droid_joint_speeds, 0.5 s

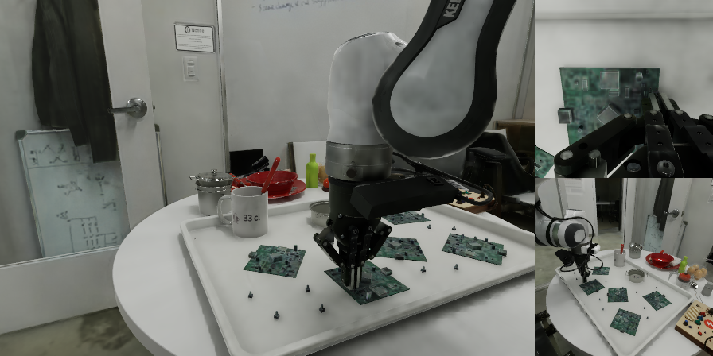R joints 13 25 7 -140 -10 164 38, 441 177 31, -1 -1 -100, 13 99 -1, 2. Camera 129 497 305, 84 -47 -25, -49 -87 -2

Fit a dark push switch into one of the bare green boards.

[0.01, 0.03, -0.01, 0.01, 0.00, 0.01, 0.00, 1.00]
